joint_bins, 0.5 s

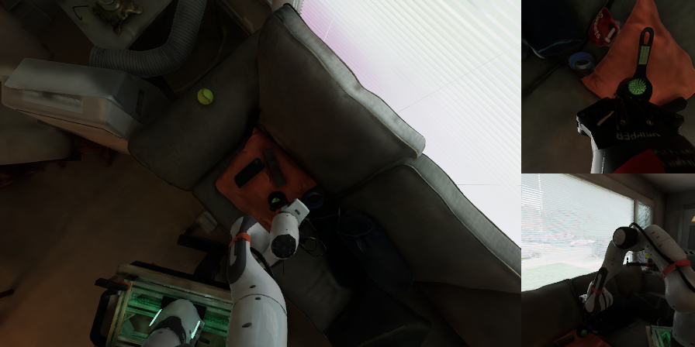R joints -44 44 11 -125 -7 186 -44, 524 -296 236, 31 -6 -95, -20 97 -13, 4. Camera 556 -174 1133, 7 2 -100, 24 -97 0

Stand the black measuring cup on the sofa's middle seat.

101 129 134 129 128 109 121 1
